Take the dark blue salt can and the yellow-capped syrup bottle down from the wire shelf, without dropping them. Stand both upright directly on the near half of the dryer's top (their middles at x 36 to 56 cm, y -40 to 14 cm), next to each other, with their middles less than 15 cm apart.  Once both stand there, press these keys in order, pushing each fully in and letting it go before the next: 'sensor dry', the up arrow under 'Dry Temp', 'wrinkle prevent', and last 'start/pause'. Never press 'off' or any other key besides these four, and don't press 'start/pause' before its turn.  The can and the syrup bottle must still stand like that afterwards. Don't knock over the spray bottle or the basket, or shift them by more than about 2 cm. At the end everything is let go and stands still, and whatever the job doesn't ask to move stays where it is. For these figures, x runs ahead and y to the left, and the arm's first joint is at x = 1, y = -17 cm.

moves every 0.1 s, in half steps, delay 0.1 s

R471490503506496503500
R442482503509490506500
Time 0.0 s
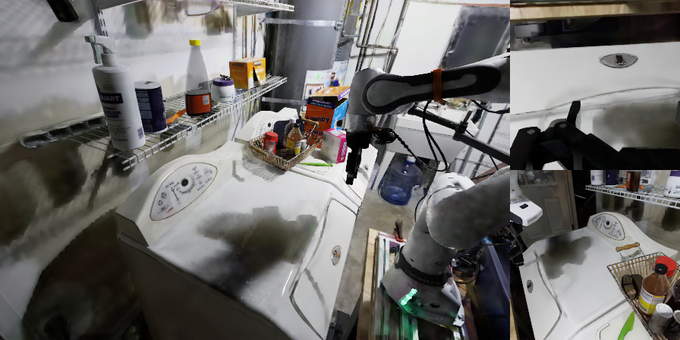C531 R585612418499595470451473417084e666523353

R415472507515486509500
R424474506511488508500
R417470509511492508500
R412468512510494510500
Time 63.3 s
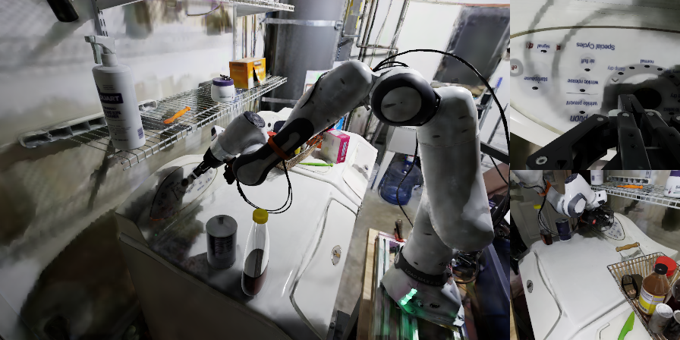C531 R450627443439575526462501408000e582531390

R547492529500508502500
R527496517
R513500507
R508500501
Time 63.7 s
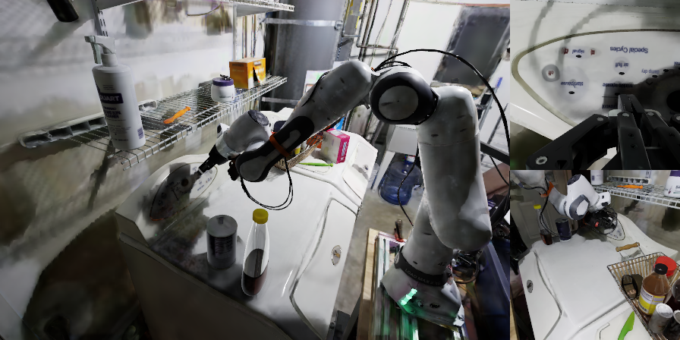C531 R454628450440575528458501409000e582531392

R503504505
R497506506
R490506508
R486506508
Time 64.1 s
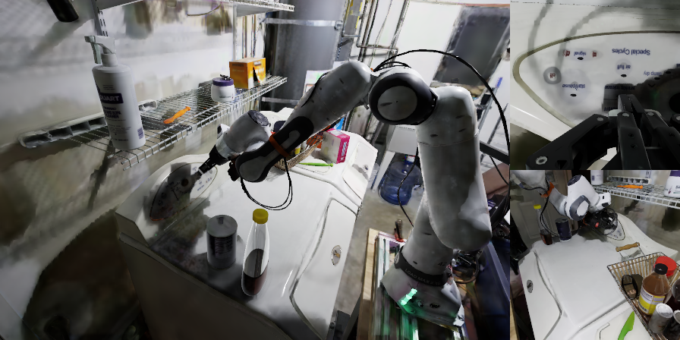C531 R454628451440575528458501409000e582531393

R486506508
R489504506
R491504506
R493502507
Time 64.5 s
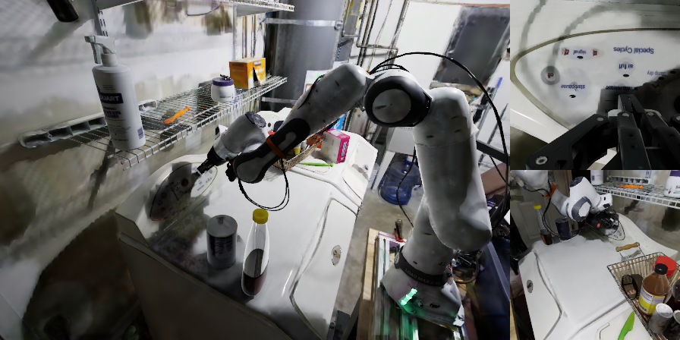C531 R452630452440575528458501409000e580533393

R493502507
R493502507
R493502507
R493502507
R493502507
R493502507
R493502507
R493502507
R493502507
R493502507
R507494497
R522486490
R538478483
R553470475
R572482497500506502500
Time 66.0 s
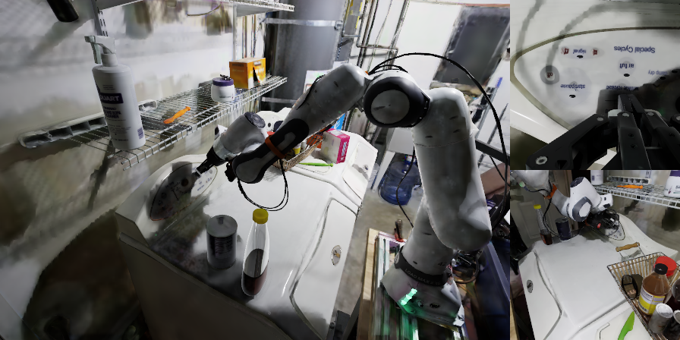C531 R452630452440575528458501409000e580533394

R584496520498508502500
R584506532498510502500
R568514539500510502500
R549518532500508502500
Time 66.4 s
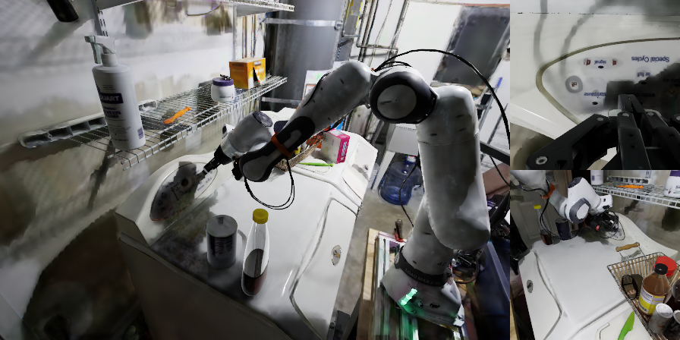C531 R459630456441575530455500411000e583531394

R532510514
R513510507
R501510504
R493508503
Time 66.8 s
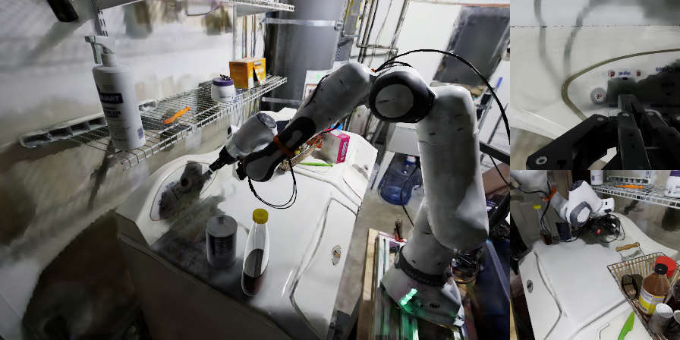C531 R462632460442576531453500412000e584531396

R489506506
R486504508
R486504508
R489502506
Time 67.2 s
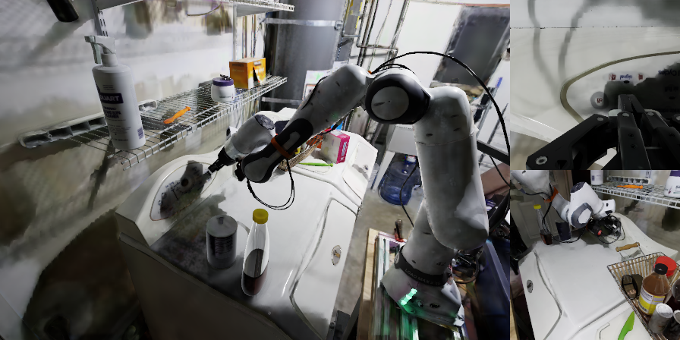C531 R461634461443576531453500412000e582533396

R491502504
R491500504
R491500504
R491500504
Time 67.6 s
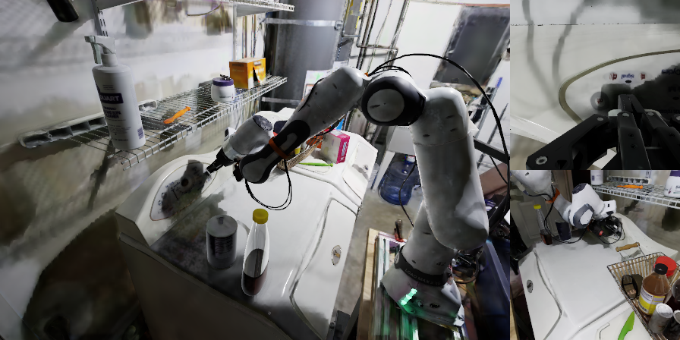C531 R459635462442576531453500412000e581534397

R491500504
R491500504
R491500504
R491500504
R491500504
R491500504
R491500504
R491500504
R491500504
R507492495
R523484488
R536474480
R552466471
R572442461500500502540
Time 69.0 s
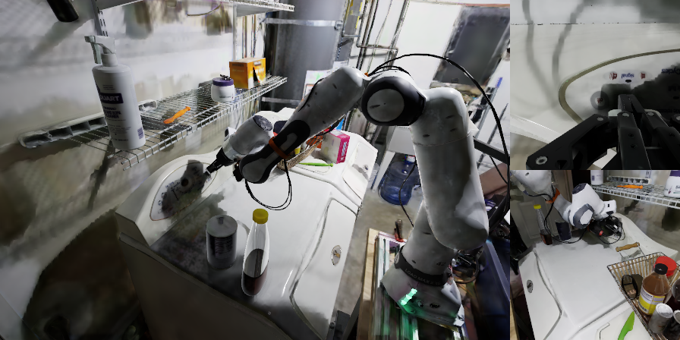C531 R460635461442575531453500412000e582533397

R590424452500500502540
R593418450500500502540
R593422450500502500540
R579444458498502500540
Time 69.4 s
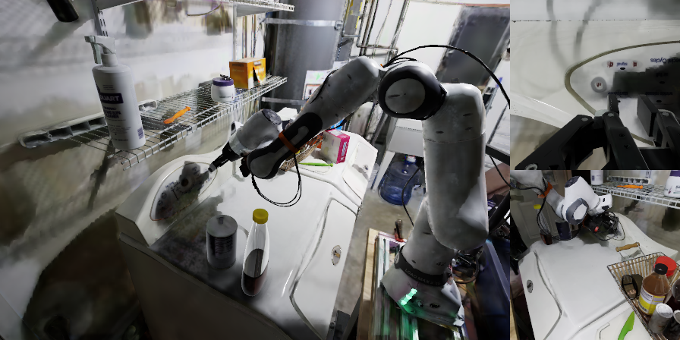C531 R465626458441574532453500412025e588527393

R566466463498502498540
R554484471496502497540
R543494476496502497537
R536496480496502497528
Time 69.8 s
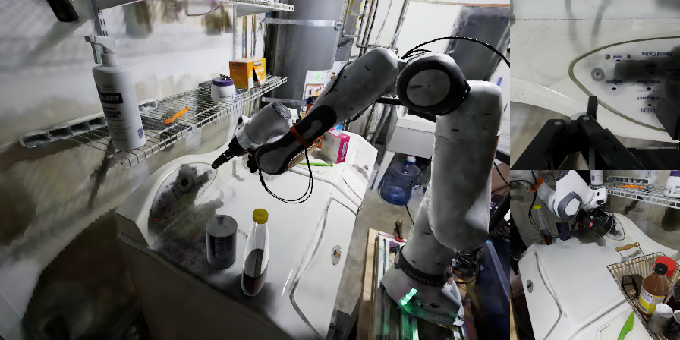C531 R470620455440573532453500412060e594523390

R534496484496502497519
R532496484496502497511
R532494484
R532494484
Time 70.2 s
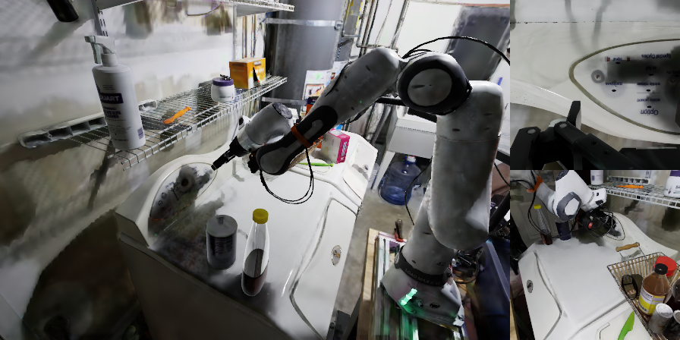C531 R471620455440574532453500412084e595522389

R527494485
R521496486
R512498490
R503500494
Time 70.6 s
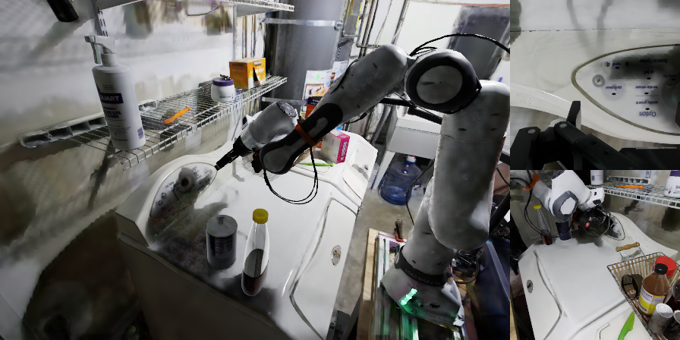C531 R475619453441574532452499412084e598521388

R498502502
R495504505
R495504507
R495504507
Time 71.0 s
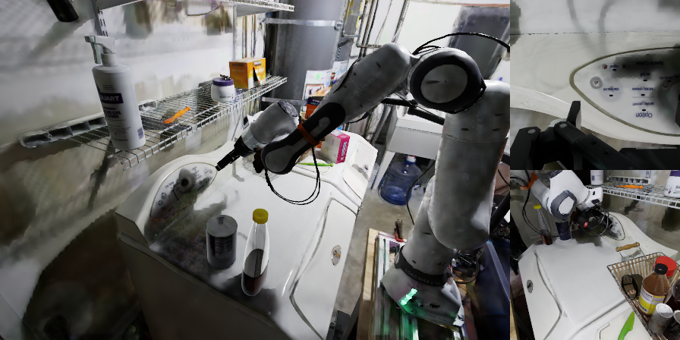C531 R476619452441575531452499412084e599520387

R495504505
R493502505
R493504503
R493502503
R493502503
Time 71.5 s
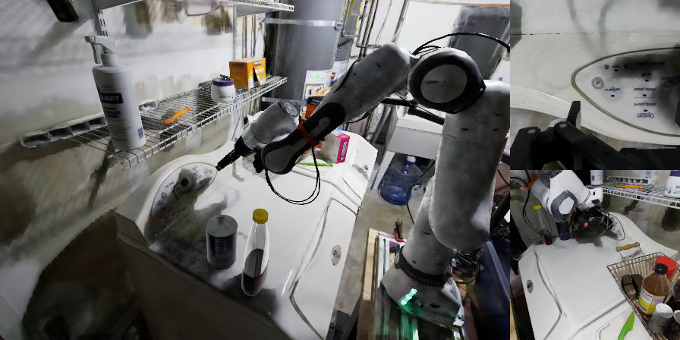C531 R476619453442575531452500412084e599520387

R493500505
R493498505
R493498505
R495498503
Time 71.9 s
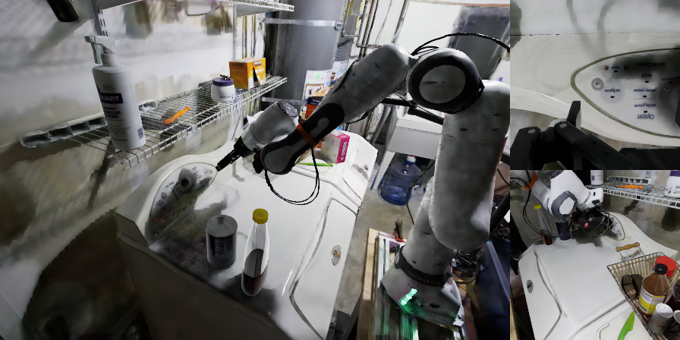C531 R475620453442575531452500412084e598520387

hold
hold
hold
hold
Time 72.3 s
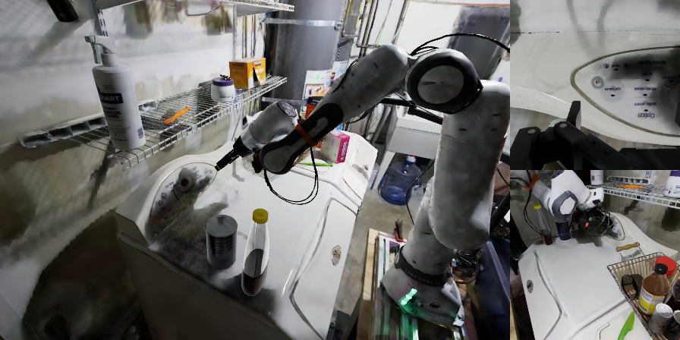C531 R475620453442575531452500412084e598521387

hold
hold
hold
hold
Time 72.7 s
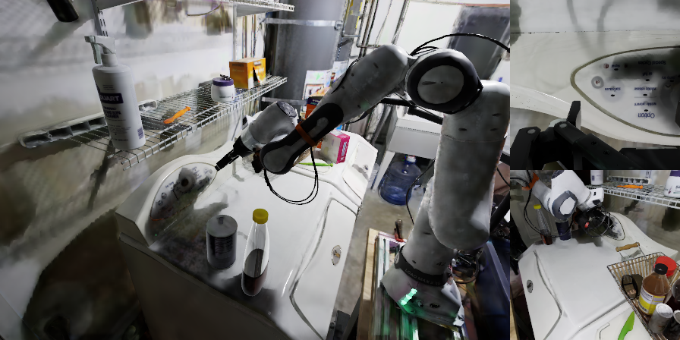C531 R475620453442575531452500412084e598521387

hold
hold
hold
hold
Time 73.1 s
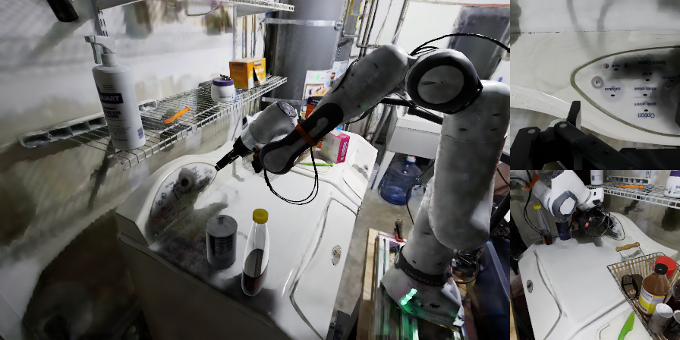C531 R475620453442575531452500412084e598521387

hold
hold
hold
hold
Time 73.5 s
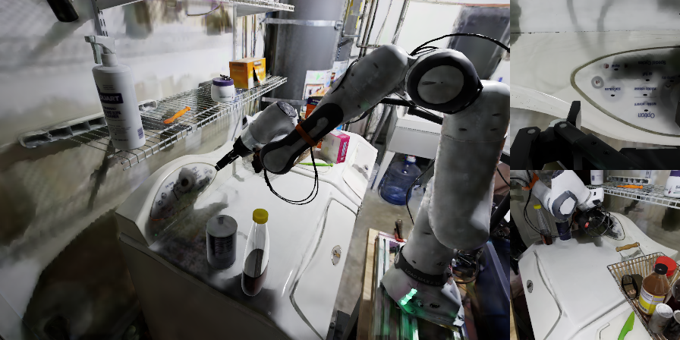C531 R475620453442575531452500412084e598521387

done
